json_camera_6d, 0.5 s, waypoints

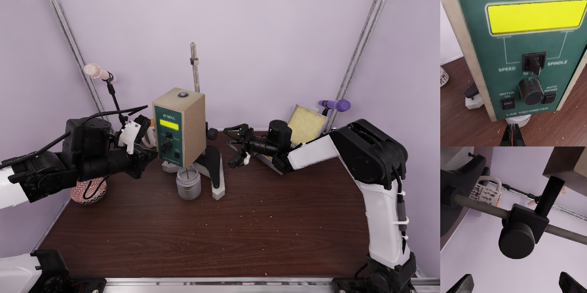R 31 -33 753, -90 -25 35, -19 -51 -84, 80. L -184 21 572, 52 -12 84, 81 37 -45, 0. Camera 641, 0 -77 -63
{"right": {"position": [0.031, -0.033, 0.753], "rotation": [-0.384, 0.826, -0.412, -0.188, -0.507, -0.841], "gripper": 0.080}, "left": {"position": [-0.184, 0.021, 0.572], "rotation": [0.262, -0.920, -0.291, 0.810, 0.374, -0.452], "gripper": 0.000}}

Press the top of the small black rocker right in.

{"right": {"position": [0.031, -0.031, 0.753], "rotation": [-0.380, 0.828, -0.413, -0.186, -0.506, -0.842], "gripper": 0.080}, "left": {"position": [-0.185, 0.022, 0.569], "rotation": [0.264, -0.919, -0.294, 0.807, 0.377, -0.455], "gripper": 0.000}}
